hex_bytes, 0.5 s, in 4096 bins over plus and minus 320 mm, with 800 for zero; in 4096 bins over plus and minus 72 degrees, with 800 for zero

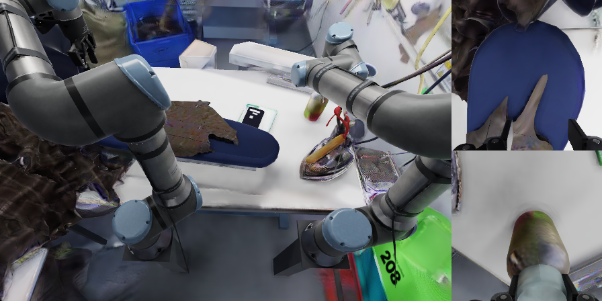R 414 785 756, 19 97 15, -63 0 77, 46. L -461 614 701, -1 99 -14, 3 14 99, 59. Camera 953, 1 86 51, 100 -1 0

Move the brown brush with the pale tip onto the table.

806801816800800800ED880080080080080080051C
